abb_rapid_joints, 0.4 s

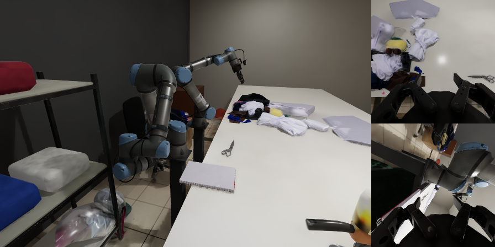R joints -170 -114 -111 -121 112 69, 7 -543 124, 21 95 -22, -37 29 88, 88. L joints -46 -53 -111 -84 71 41, 373 359 420, 48 0 -88, -2 -100 -1, 88. Camera 418 -1400 665, -29 89 -35, 95 31 0
T_ROB_R: MoveAbsJ [-170.1,-114.1,-110.8,-121.2,111.7,69.1], vmax, fine, tool0;
T_ROB_R: g_MoveTo 87.6;
T_ROB_L: MoveAbsJ [-46.0,-53.4,-110.7,-84.4,70.8,41.0], vmax, fine, tool0;
T_ROB_L: g_MoveTo 87.6;

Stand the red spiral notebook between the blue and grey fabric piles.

T_ROB_R: MoveAbsJ [-170.2,-131.1,-117.7,-109.7,129.0,87.7], vmax, fine, tool0;
